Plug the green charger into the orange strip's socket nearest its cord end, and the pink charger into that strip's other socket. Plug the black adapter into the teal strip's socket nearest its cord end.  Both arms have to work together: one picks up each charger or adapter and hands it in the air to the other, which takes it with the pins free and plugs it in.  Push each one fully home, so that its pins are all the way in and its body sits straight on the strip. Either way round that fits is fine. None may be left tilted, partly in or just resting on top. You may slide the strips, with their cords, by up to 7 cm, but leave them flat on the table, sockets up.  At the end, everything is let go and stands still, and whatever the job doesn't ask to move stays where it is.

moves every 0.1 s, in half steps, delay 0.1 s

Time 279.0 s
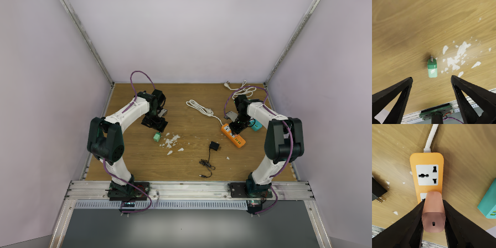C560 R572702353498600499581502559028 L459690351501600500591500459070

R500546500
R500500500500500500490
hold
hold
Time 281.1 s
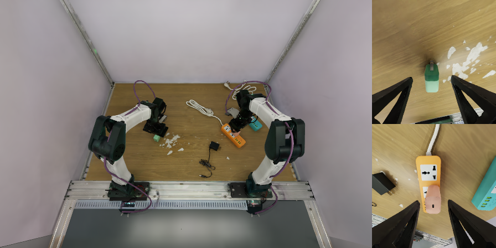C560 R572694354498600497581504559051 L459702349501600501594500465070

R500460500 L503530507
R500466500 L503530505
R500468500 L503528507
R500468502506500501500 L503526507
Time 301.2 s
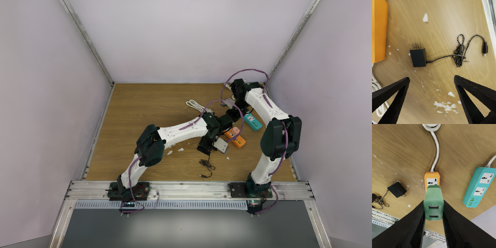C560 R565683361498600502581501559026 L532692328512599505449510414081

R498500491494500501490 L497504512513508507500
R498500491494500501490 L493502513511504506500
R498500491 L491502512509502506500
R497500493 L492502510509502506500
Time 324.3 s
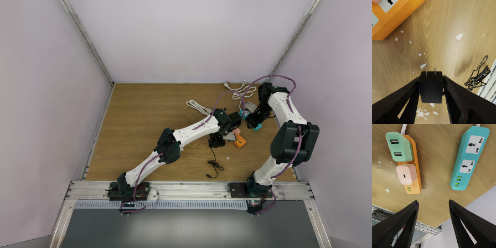C560 R591683355500600499580500560054 L538695332505600499516498401037

R492492490505494495500 L462404504490440479490
R484486478512486492500 L462416504488440479490
R471476463521476486500 L466426507490442479490
R463464461533468480500 L466436507490442479490
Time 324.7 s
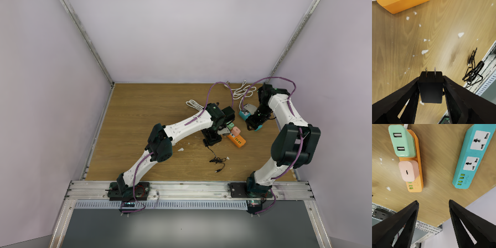C560 R590683351500600499579500561054 L531689332507600496539493408037

R457460462538462477500 L466442505490442479490
R460460467540462474500 L466442505490442479490
R461466471540462474500 L466440507491442477490
R461468473541464472500 L467442509489442477490
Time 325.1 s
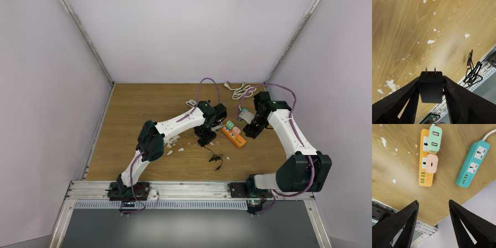C560 R582676339507598518564482574054 L523687331511599492564487424037

R456472476538464474500 L465444509488442479490
R453470480541466472500 L466446507488442479490
R448474487540468474500 L464450505488442481490
R443476488540472474500 L463450502488444481490
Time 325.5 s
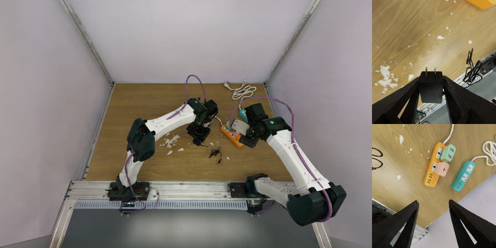C560 R574673332510593534546465582054 L517685332515598490580482443037

R440478495542476476500 L464448505488444481490
R436480501544480477500 L464450507488444481490
R436482505547482480500 L464450507487444483490
R433480508549484480500 L464452505485444483490
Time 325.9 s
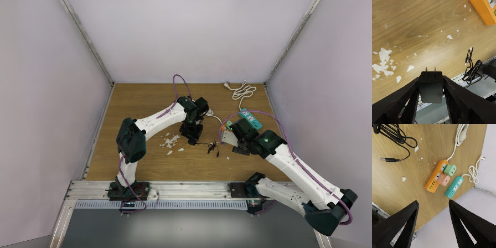C560 R563672326510586550521449584054 L510683332520597488591477467037

R430478510551484482500 L484450507485444484490
R426474511552484485500 L503448507483444484490
R424474510552482487500 L529452506483446484490
R421474507552482487500 L546454506483446484490
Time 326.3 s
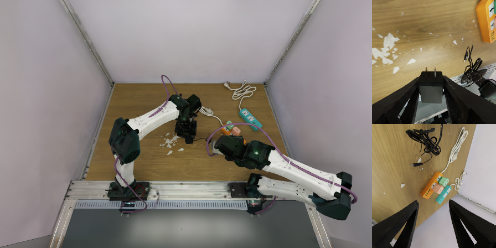C560 R552671322507575565500435576054 L507681333525596486596474494037

R417474507554480489500 L547454508485452484490
R413472504553478491500 L547464508486460487490
R414470502555476493500 L538474504490472490490
R410468499553474493500 L530480502492480490490
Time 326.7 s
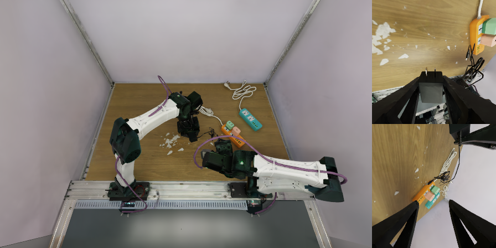C560 R540671320502563578480424562054 L511678334530594486595472517037

R406470500553472491500 L524478501496488491490
R408472501551472491500 L522474503498494489490
R428472503542480495500 L520474502501498488490
R436476511539482498500 L518476502500500490490
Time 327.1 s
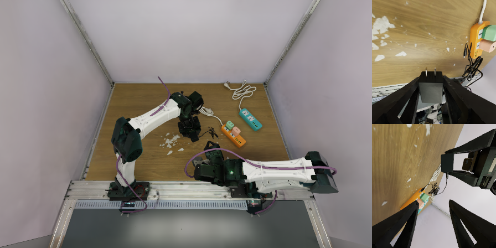C560 R528671318491548587463417542054 L512678335531594486593473524037

R441476516537484500500 L516476501502500490490
R445484517535484499500 L516476501502500490490
R448480515531488500500 L516476501502500490490
R456474513526494504500 L516476501502502490490
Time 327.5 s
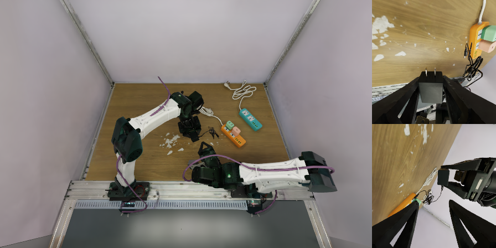C560 R523672319484541590457415531054 L512678335531594486593473525037

R466476515523496505500 L516476501502502490490
R478482518522498505500 L516476501502502490490
R485488521520498502500 L516476501502502490490
R487484524520498504500 L516476501502502490490
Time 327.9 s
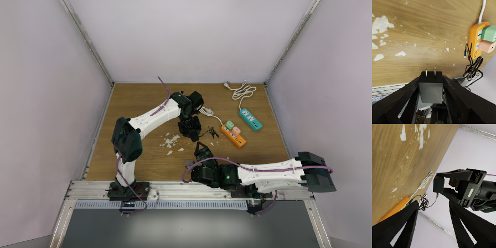C560 R519673320479536591453415522054 L512678335531594486593473525037

R485480523517498508500 L516476501502502490490
R484480519514498509500 L515480499502502490490
R483478513512500513500 L509486498501502494490
R482478508510500512500 L505492497
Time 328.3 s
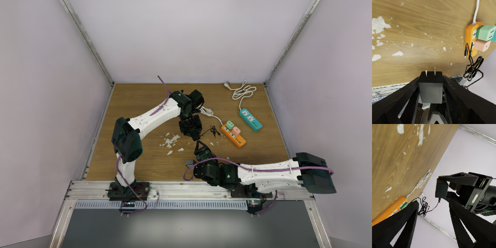C560 R518673323478531592449415516054 L514676335534593486592470524037

R485480505508502512500 L502494498
R489484504506502511500 L502494500
R491488504504504511500 L502494500
R493490505504504511500 L502494500
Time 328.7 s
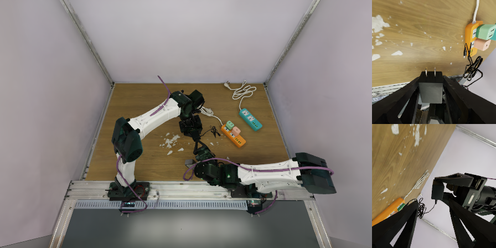C560 R518672323476529593450414514054 L514676335534593486592470524037

R493490505504504511500 L502494500
R493490505504504509500 L502494500
R493490503502504509500 L502494500
R493490503502504509500 L502494500
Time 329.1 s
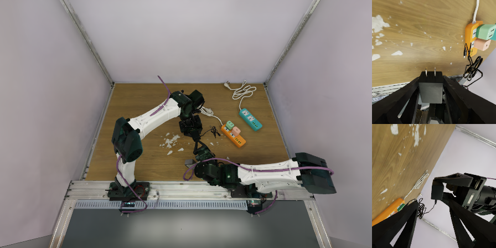C560 R517672323476529593451414514054 L514676335534593486592470524037

R495490503502504509500 L502494500
R495490503502504509500 L502494500
R495490503502504509500 L502494500
R495490503502504509500 L502494500
R495490503502504509500 L502494500
R495490503502504509500 L500494502
R495490503502504509500 L500494502
R495490503502504509500 L500496502
R495490503503504507500 L500496502
R497492503503504507500 L500496502
R497492503503504505500 L500496502
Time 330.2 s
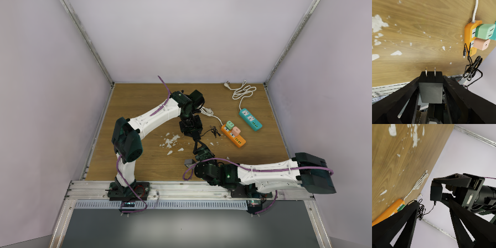C560 R517672324476528593452413514054 L514676335534593486592470524037

R499492504 L498496502
R502494502 L498496502
R502494502 L498496500
R503494503 L498496500
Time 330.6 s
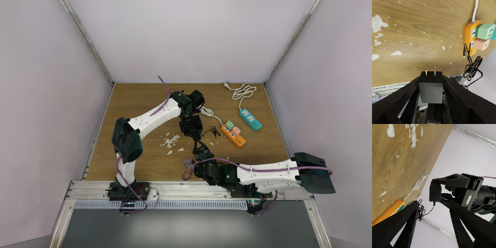C560 R516672324475528593454413514054 L514676335534593486592470524037

R502494502 L498496502
R498498510 L498496500
R494500519503506505500 L498496500
R489504532503508507500 L498496500
R483506539502508509500 L498496500
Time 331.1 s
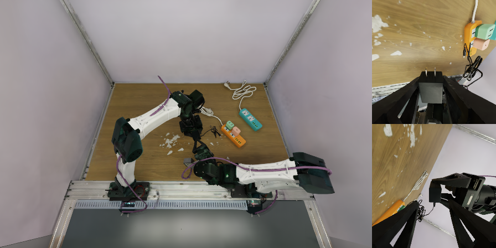C560 R516672326478527594456411515054 L514676335534593486592470524037

R485502532503506507500 L498496500
R482500527501500506500 L498496500
R479496520501498506500 L498496500
R479496522 L498496502
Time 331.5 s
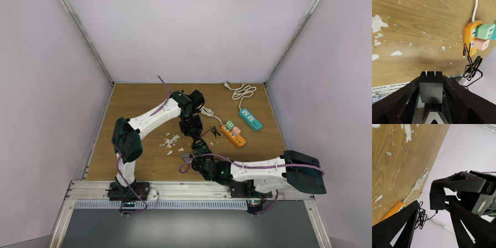C560 R516674331482526595459410516054 L514676335534593486592470524037

R479498520 L498496500
R481496514 L498496500
R481492514502494502500 L498496500
R481494514502494502500 L498496500
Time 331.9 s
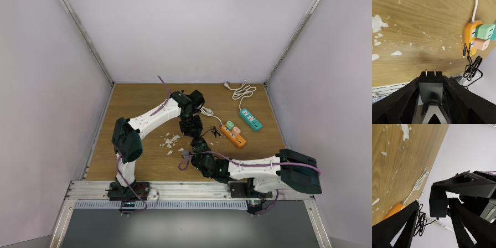C560 R515675334482526595460410517054 L514676335534593486592470524037

R481496514500494500500
R483496511500494500500
R482494508500494500500
R483492504500494500500
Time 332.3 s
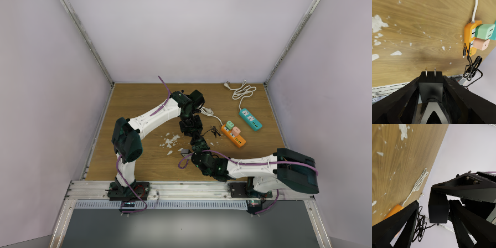C560 R515675335482526595460410517054 L514676335534593486592470524037

R483492502500494500500
R485492503
R485490501
R485490501
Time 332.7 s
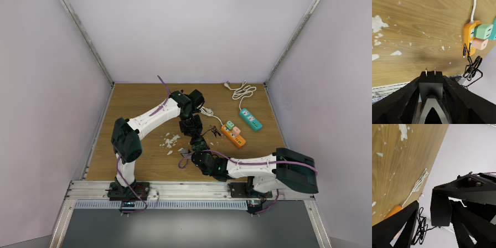C560 R514675336482526595460410517054 L514675335535593487592469524037

R485490501
R485492501
R485492501
R485492501
R485492501
R485492501
R487492501
R492494500
R496496501
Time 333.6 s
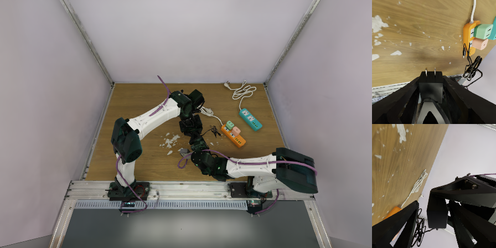C560 R513674336480526595460410516054 L514675335535593487592469524037

hold
hold
R500498500500500500460
R500498500500500500460
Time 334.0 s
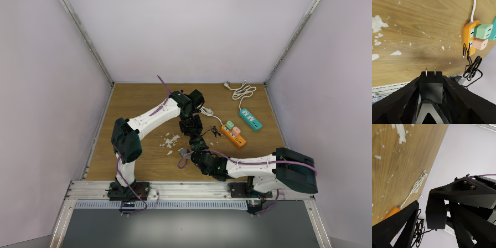C560 R513674336480526595460410516048 L514675335535593487592469524037

R500498500500500500468
R502504500500500498484
R502504500500500498484
R502504500500500498484
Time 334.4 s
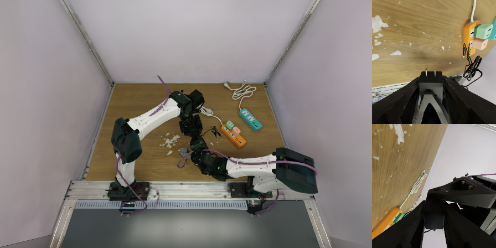C560 R512674336480525595461409515026 L514675335535593487592469524037

hold
hold
hold
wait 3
R502502498
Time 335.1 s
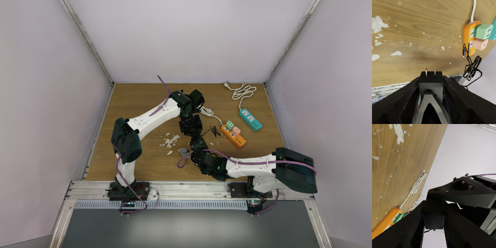C560 R512674336480525595461409515026 L514675335535593487592469524037

R502502498
R502502498
R502502498
R502502498
R502502498
R502502498
R502502498
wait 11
L500500500498500500526
L500500500498500500526
L500502500498500500522
R498494502
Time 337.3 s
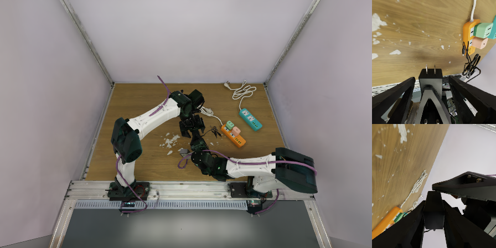C560 R513675336480526595458410516026 L515675334536592485592468524061

R495488503 L497504503
R495488503 L497504503
R496488501 L490486508
R494488501 L483470511
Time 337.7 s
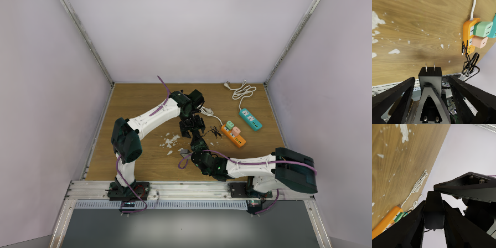C560 R513676336480526594458411516026 L515675334536592484592468524061

R507482487 L463450519
R522474472 L447436529
R524472474 L447452527
R542472497498504508490 L435466527
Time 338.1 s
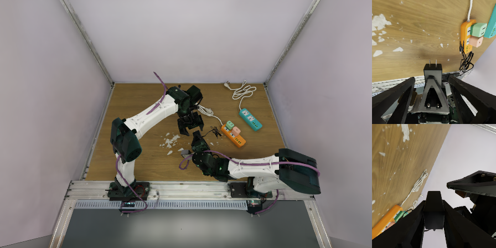C560 R515674334479526594457411515026 L511669335536592484591468525061

R557478529496510507490 L432478522505504503500
R565484541495510505490 L430478522506504501500
R563484548487516512490 L416476527508504500500
R550488544478516516490 L406482527506504501500
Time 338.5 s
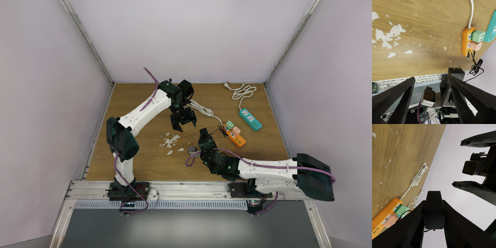C560 R525669338485526595462409519026 L502665340536592485591468526061

R530494531479512514490 L424490518503506503500
R527486536475516523490 L435494515503506503500
R528478541473520529490 L447496509503508503500
R542472552470528534490 L456496505503508503500
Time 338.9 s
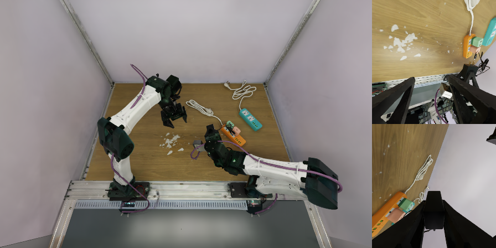C560 R532670342492535593466411530026 L493664343536592485591468526061

R548470553470532536490 L460496506503506503500
R548474551467532538490 L471496502503504503500
R547482549466530536490 L480496498
R549488549464530535490 L484496499
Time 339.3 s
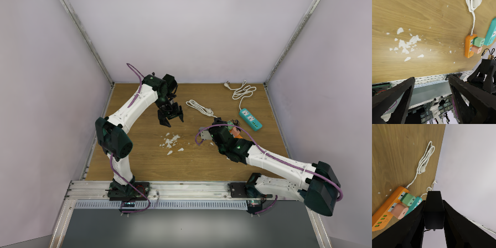C560 R542666351503546589484413546026 L490664344536592485591468525061

R547492549464530535490 L486496499
R547494547464530535490 L486498499
R545494547466530536490 L485498501
R545498547466530536490 L485498501
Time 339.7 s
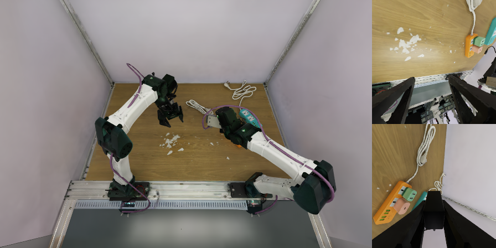C560 R552665359512561578504421561026 L489664344536592485591468525061

R547502547468532536490 L485498501
R548506545468532536490 L485498501
R548508545468532536490 L485498501
R548512543470532536490 L487496501
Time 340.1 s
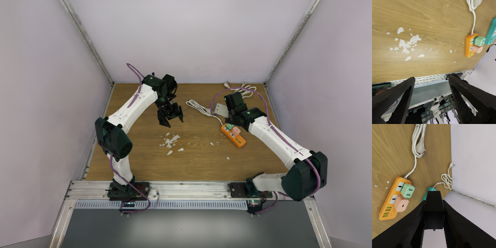C560 R563666367516576563528435571026 L489664344536592485592468524061

R548514543470532536490 L489498502
R548516541470534536490 L492500500
R548516541470534536490 L494502501
R548516541470534534490 L496502501
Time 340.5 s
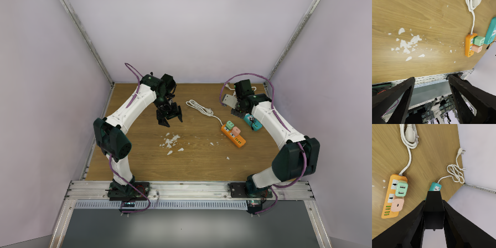C560 R574670375516587548548451573026 L488663343536592485592468524061

R549518539468534534490 L495502503
R549518537468536534490 L495502503
R550520535468536534490 L495502503
R549522531468536534490 L495502503
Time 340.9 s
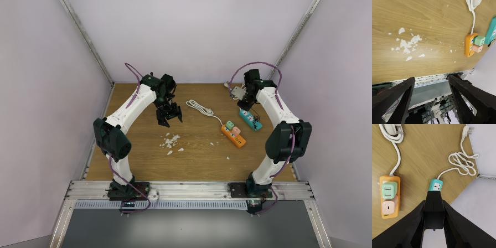C560 R584673382512594532565468569026 L488663343536592485592468524061

R547524527466536534490 L495502503
R528518514474526527490 L495502503
R519522506476524527490 L495502503
R511522498476522526490 L497502503
